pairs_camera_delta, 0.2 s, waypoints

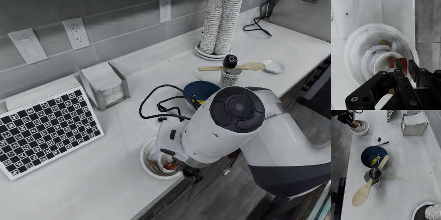R 34 162 527, -18 48 86, 52 79 -33, 20. Camera 570, 1 -68 -73

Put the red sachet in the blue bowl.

position x=+2 y=+0 z=-2 rotation rx=+0.0 ry=+0.1 rz=-0.1 grip=+1
